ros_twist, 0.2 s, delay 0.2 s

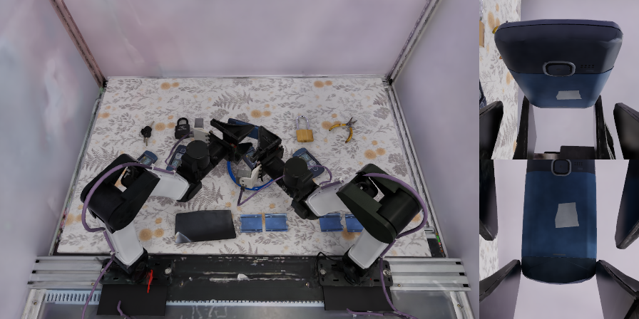R 350 -45 175, 77 64 -2, 1 2 100, 57. L 357 -9 174, 79 -61 -5, 2 -5 100, 84. Camera -176 -5 950, 50 2 -86, 1 -100 -2

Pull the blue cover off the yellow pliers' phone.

right_twist: {linear: {x: 0.003, y: -0.002, z: 0.002}, angular: {x: 0.00, y: 0.00, z: 0.00}}
right_gripper: {position: 0.015}
left_twist: {linear: {x: 0.000, y: 0.002, z: 0.000}, angular: {x: 0.00, y: 0.00, z: 0.00}}
left_gripper: {position: 0.085}
